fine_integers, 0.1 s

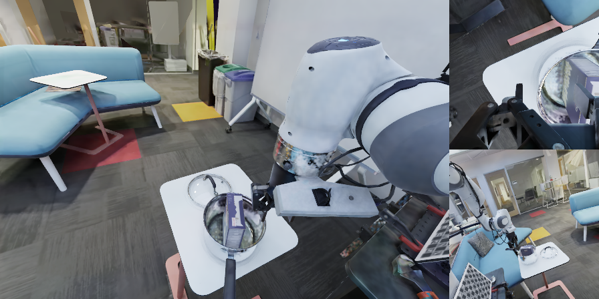R 347 378 190, -2 -7 -100, 51 86 -6, 58. Camera 222 643 537, 66 -49 -57, -53 -84 11
34671,37769,19045,8305,30256,-1056,5797

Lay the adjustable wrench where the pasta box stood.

31013,35791,20294,8277,30150,-1502,5757
